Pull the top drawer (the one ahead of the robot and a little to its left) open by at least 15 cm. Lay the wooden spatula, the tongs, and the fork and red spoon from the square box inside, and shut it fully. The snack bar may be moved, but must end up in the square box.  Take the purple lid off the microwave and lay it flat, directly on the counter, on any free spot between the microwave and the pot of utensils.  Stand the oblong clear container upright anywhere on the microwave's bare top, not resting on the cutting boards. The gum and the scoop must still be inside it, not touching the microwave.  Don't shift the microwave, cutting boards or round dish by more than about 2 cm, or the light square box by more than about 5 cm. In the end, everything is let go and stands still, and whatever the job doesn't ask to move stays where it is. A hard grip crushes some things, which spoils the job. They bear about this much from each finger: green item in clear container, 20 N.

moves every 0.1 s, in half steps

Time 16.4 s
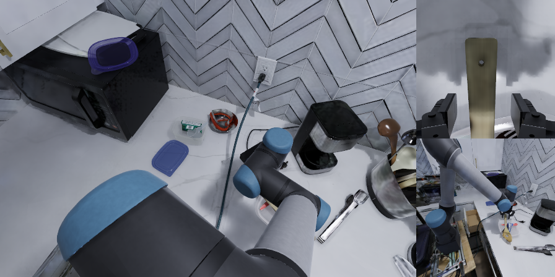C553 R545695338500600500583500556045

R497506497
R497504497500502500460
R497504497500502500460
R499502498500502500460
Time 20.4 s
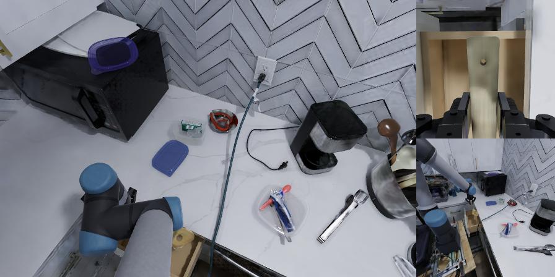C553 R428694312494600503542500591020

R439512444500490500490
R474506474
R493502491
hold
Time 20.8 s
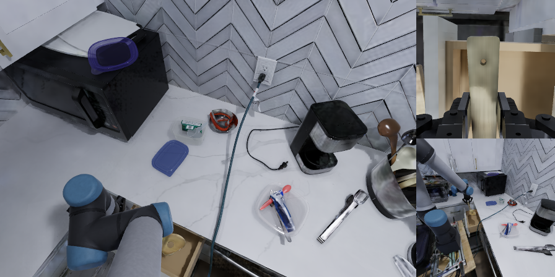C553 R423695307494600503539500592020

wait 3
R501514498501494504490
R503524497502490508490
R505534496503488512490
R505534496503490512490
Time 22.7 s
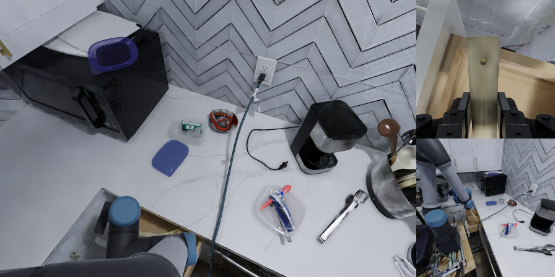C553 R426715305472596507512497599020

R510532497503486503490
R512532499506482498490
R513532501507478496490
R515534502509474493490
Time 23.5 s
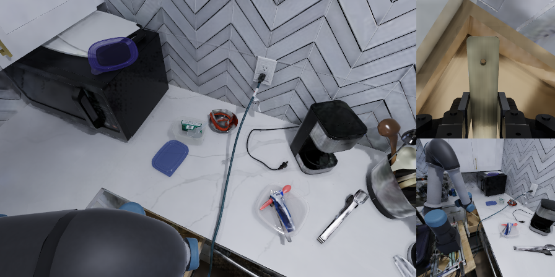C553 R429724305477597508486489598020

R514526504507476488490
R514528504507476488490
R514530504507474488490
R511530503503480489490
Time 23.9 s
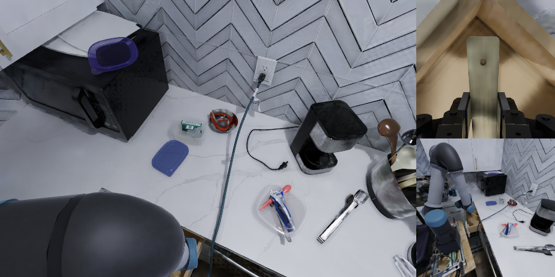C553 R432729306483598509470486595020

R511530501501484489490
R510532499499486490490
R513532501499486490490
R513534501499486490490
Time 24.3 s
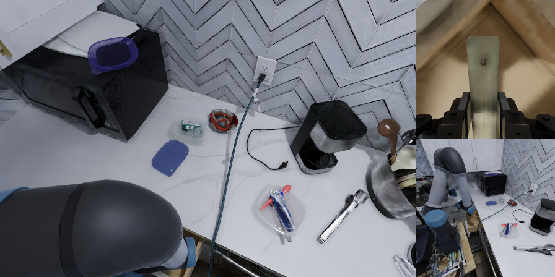C553 R434734306488599507461489591020

R509524502500492492490
R506524500496494493490
R506526498494496493490
R510534497494494493490
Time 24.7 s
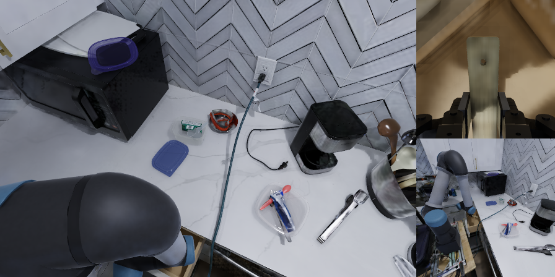C553 R435739306493600505457492590020

R510534497496494493490
R510534497495494491490
R510534497493494491490
R512534497493494491490
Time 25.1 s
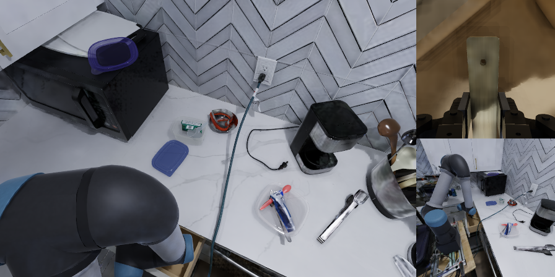C553 R437744305497600502454497589020

R510532497494496493490
R508526498496498495490
R504518499
R504510499
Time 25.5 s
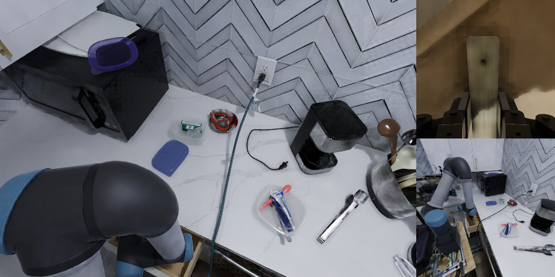C553 R438748305500600500453500588020

R502508501
R502504501500500500514
R502504499500500500513
R502502499500500500513
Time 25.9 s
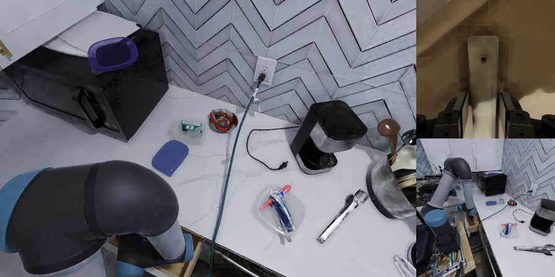C553 R438749305500600500452500588030

R502502501500500500507
hold
hold
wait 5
R503456495500492500500
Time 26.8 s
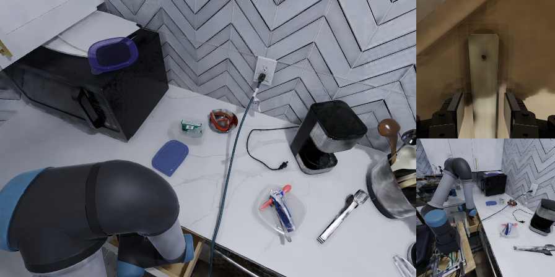C553 R439748305500600500452500588034

R506412490500486500500
R509378487500480500500
R509380489500482500500
R513380488500480500500
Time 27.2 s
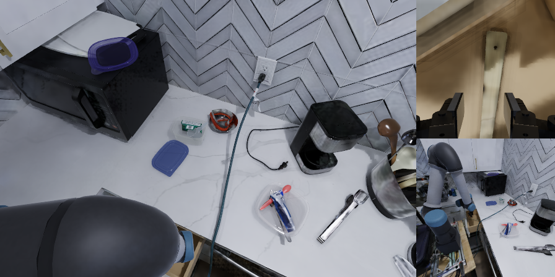C553 R440729303500600499442501582034

R518380489500478500500
R524380489500478500500
R526380491501478502500
R543390498505486505507
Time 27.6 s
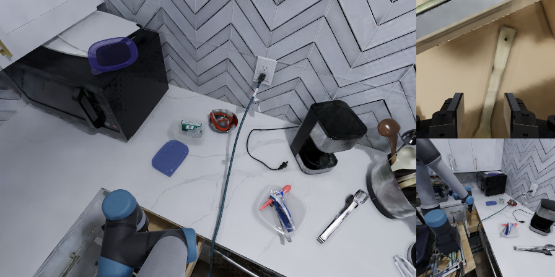C553 R445707301499600499432500573034

R560396506508494506507
R579412515509506510516
R588420517510510512510
R558454513507508510509
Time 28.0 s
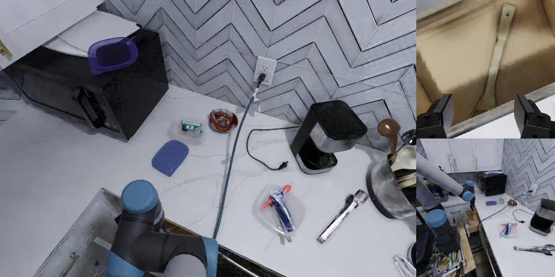C553 R458692304494600505434492575050

R524480504503502503500
hold
hold
hold
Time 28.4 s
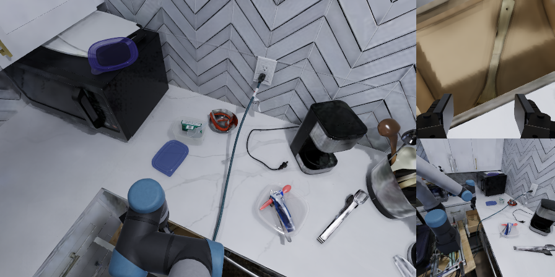C553 R460690304493600506434491575050

hold
R506498507502502501500
R526496528505504503500
R558492559508508506500
R597490585512510507500
R635488603517514510500
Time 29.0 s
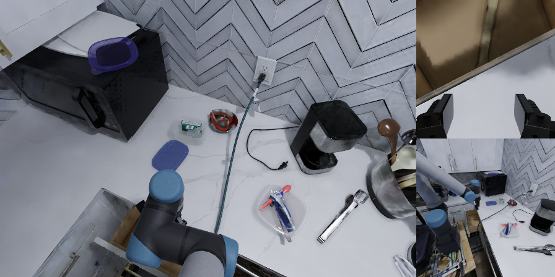C553 R472689315490599512439484577050

R674486609523516508500
R708484604524518506500
R736484588527518501500
R755486564529518498500
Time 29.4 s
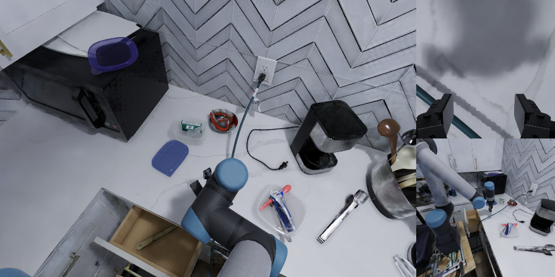C553 R510686332489595528448470580050

R764488536528518494500
R758490509526516491500
R737490486522514490500
R702492471520512488500
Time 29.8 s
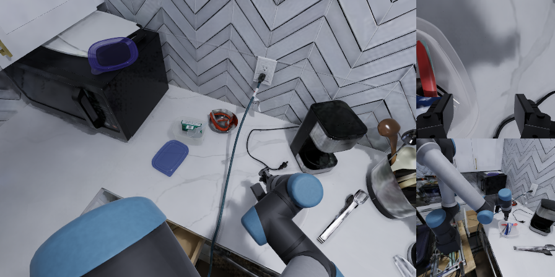C553 R554684334497590544454460579050

R657494468514510490500
R599498476509508493500
R545500490
R512500497
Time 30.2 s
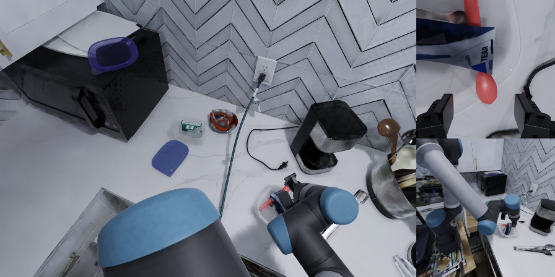C553 R571684330502588548456458579050

hold
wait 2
R504510505500498500494
R503520512500498500494
R503528518500498500494
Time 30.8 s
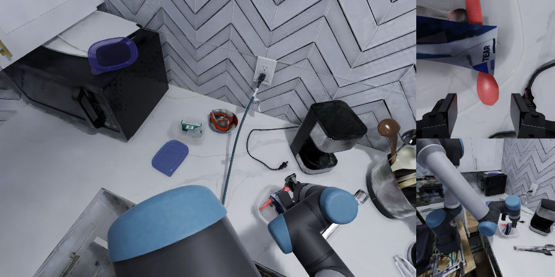C553 R571686331502588548455458579044

R502528520
R502528520
R501528518500498500500
R501528518
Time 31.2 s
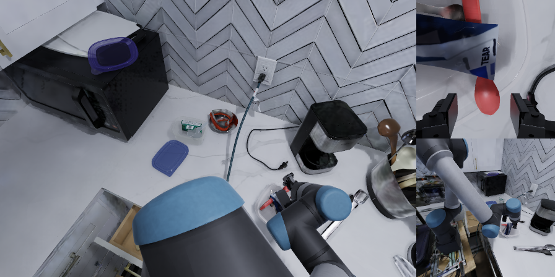C553 R572691334501588548455458578044

R501528518499496498500
R500520515
R499512511
R500508508
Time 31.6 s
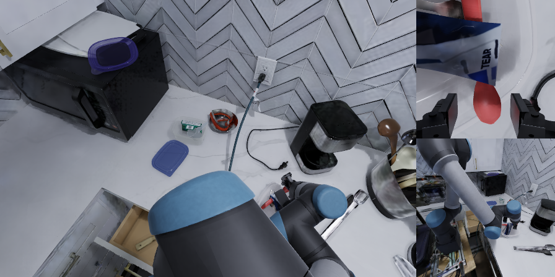C553 R572695336501588548453458578044

R500506506
R499506504
R499502502500500500460
R499502502500500500460
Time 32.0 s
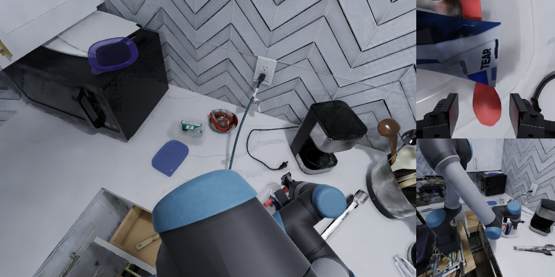C553 R572695337501588548454458578035

R499500502500500500460
R499500502500500500473
R498502501500500500478
R498502501500500500478
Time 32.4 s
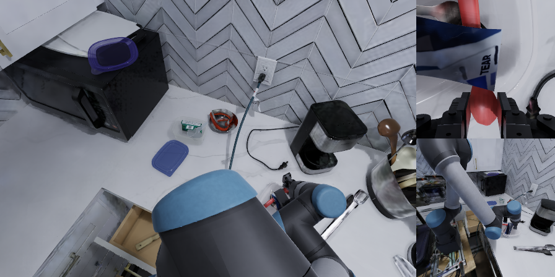C553 R572695337502587548454458578022

R498502501500500500478
hold
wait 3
R497488503
R495476505
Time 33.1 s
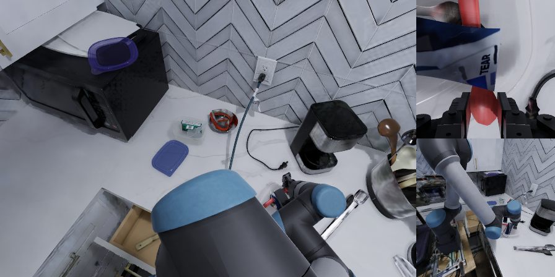C553 R572694337502588548454458578022

R490458515
R488448522
R479440537
R476438546
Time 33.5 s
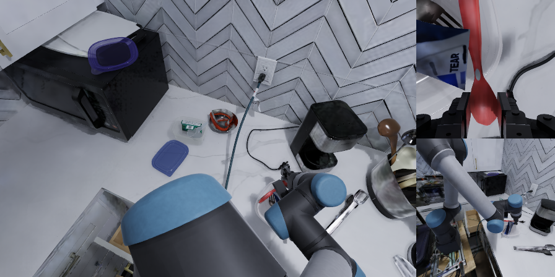C553 R569686342501588548454458578022

R471418544499498498490
R469400531499496498490
R448396500496482495490
R429408476493472491490
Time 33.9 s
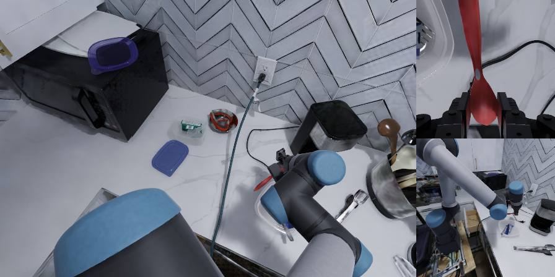C553 R561671346499589546448460576022

R445442476494476493490
R478472489497490497490
R500496500
hold
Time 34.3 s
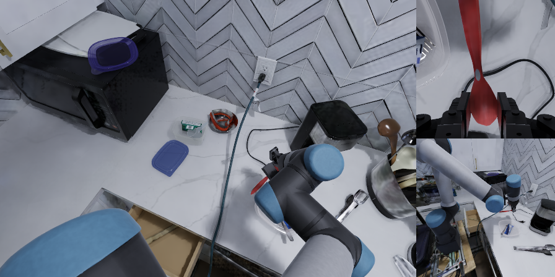C553 R556666343498590544442463572022

hold
R500496500
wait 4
R482504503499494498490
R431522505494478493490
R356544505489454489490
R288566491481430483490
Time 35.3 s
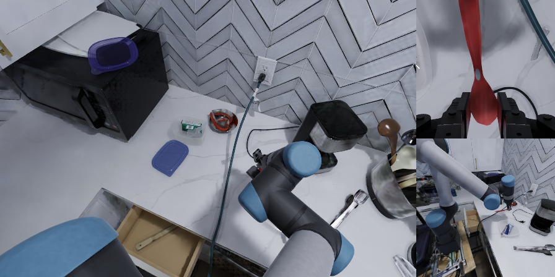C553 R540671344494592539428469562022

R241578466478412479490
R217588432475398476490
R217590394476388473490
R322558421485426483490
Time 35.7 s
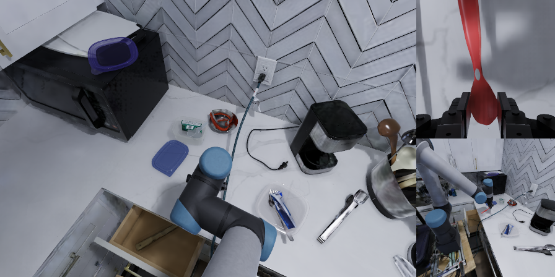C553 R491686331490597520401488510022

R343554401487426483490
R347556375484418482490
R317570327481392476490
R367556342484408480490
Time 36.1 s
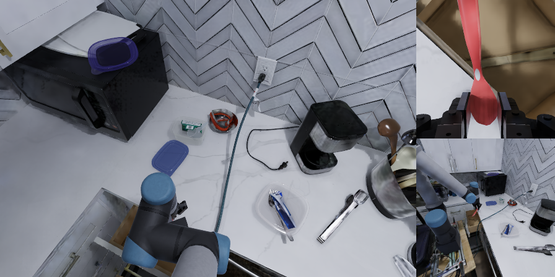C553 R463696307495600505409498458022

R410542371487428485490
R450526416491456490490
R479512462496480495490
R497504490
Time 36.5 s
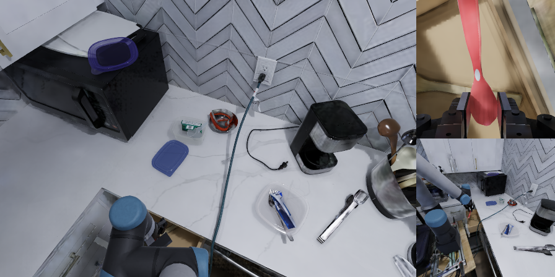C553 R453700294500600500424500435022

hold
hold
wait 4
R499514498
R500524500
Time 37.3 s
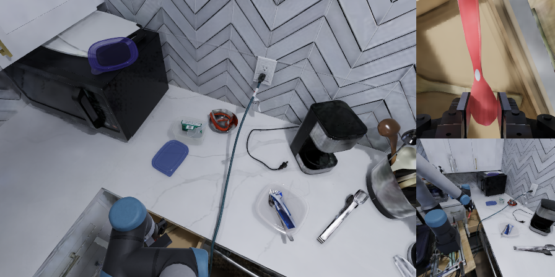C553 R453702293500600500424500435022

R500534500
R500532500
R499534498
R500534500
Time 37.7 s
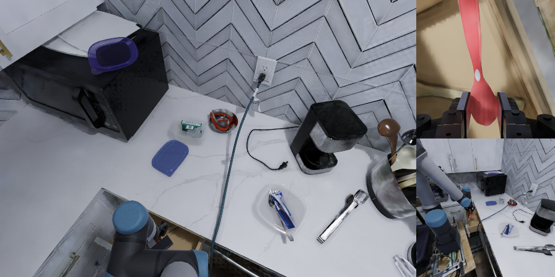C553 R453708293500600500424500435022

R500534500
R500534500
R499532498
R500534500
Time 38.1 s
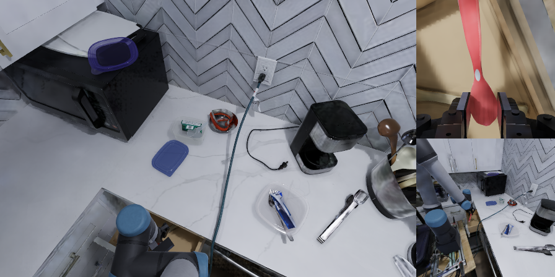C553 R453714293500600500424500435022

R500534500
R500534500
R499534498
R500534500
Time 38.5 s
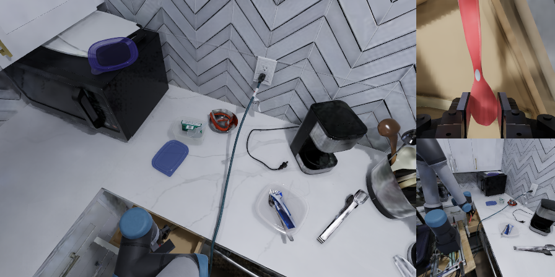C553 R453720293500600500424500435022

R500534500
R500532500
R500532500
R501534502
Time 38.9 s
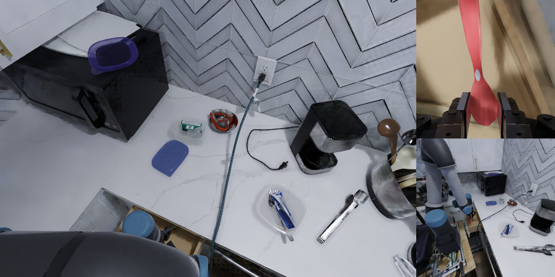C553 R453725293500600500424500435022

R503534503
R503534503
R504532505
R502532506
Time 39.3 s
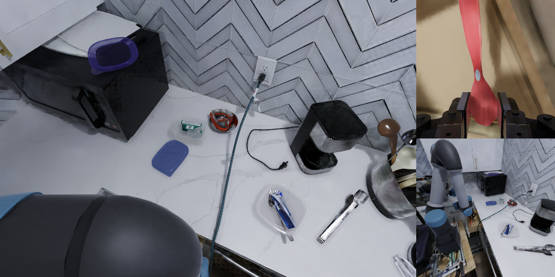C553 R454731294500600500424500435022

R502532508
R502532508
R503532510
R505532511
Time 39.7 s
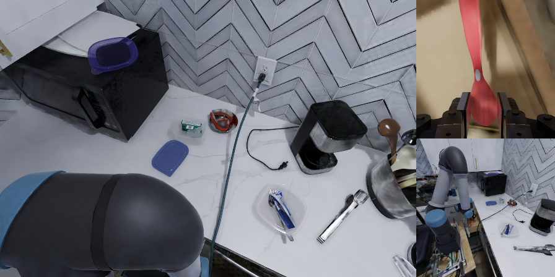C553 R454737295500600500424500435022

R506532515
R506532515
R506532515
R506532513
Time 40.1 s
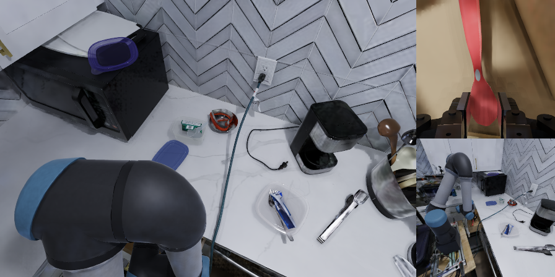C553 R455743297500600500424500435022

R506532513
R506532513
R505524511
R505516509
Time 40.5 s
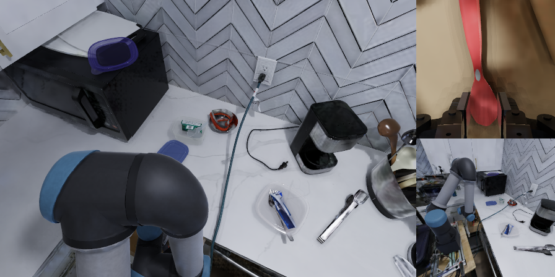C553 R456748298500600500424500435022

R502508506
R501506504
R501502504500500500514
R501502504500500500512
